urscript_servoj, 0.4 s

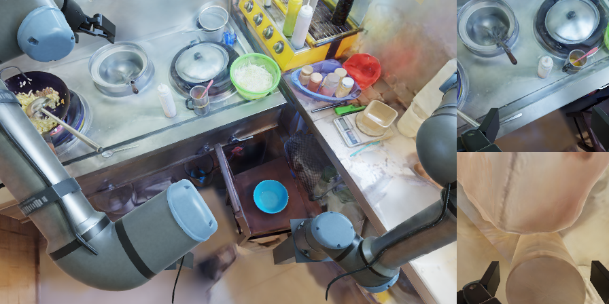R joints -138 -111 -87 -72 90 148, 319 -862 133, 0 0 -100, 30 95 0, 87. L joints -57 -73 -74 -101 74 34, 439 341 546, 46 -5 -89, -9 -100 1, 88. Camera -134 25 999, 46 -2 -89, -5 -100 -1
servoj([-2.4137, -1.9404, -1.5138, -1.2581, 1.5680, 2.5893]) # right
rq_move(1) # right
servoj([-0.9994, -1.2714, -1.2871, -1.7651, 1.2855, 0.5887]) # left
rq_move(0) # left

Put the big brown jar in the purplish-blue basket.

servoj([-2.3984, -1.9857, -1.5134, -1.2136, 1.5678, 2.6036]) # right
